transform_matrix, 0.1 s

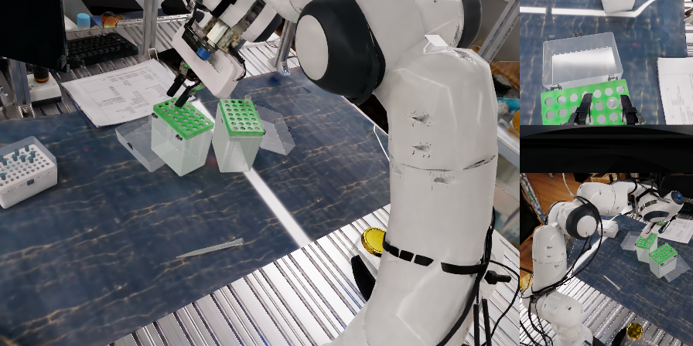R 647 27 172, 1 54 -84, 100 3 3, 31. Camera -51 442 774, 49 -53 -69, -55 -80 23
matrix: -0.041 0.999 0.005 0.647 0.839 0.032 0.544 0.027 0.543 0.027 -0.839 0.172; gripper: 0.031

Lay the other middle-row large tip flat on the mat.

matrix: -0.027 0.999 -0.018 0.654 0.847 0.032 0.531 0.023 0.531 -0.001 -0.847 0.173
